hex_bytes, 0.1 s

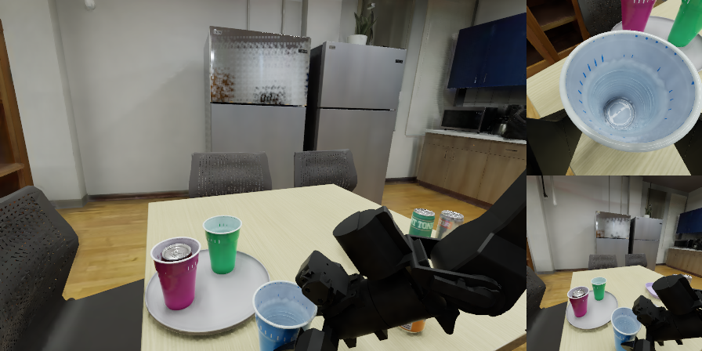R 49 318 302, -70 65 30, 39 0 92, 73. Camera 393, 1 26 96, 100 -3 0

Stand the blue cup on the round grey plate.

8808187D07F380D81629E
